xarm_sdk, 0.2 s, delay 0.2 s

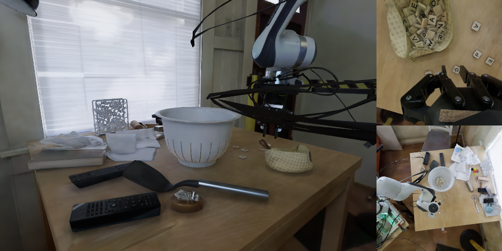R 410 -360 69, 4 8 -100, 97 -24 2, 35. Camera 503 455 275, 24 -94 -23, -97 -25 1
arm.set_servo_cartesian([410.5, -360.1, 69.0, 178.6, -5.1, 76.5])
arm.set_gripper_position(340)

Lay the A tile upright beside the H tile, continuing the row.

arm.set_servo_cartesian([461.1, -324.6, 61.0, 180.3, -15.9, 63.2])
arm.set_gripper_position(341)
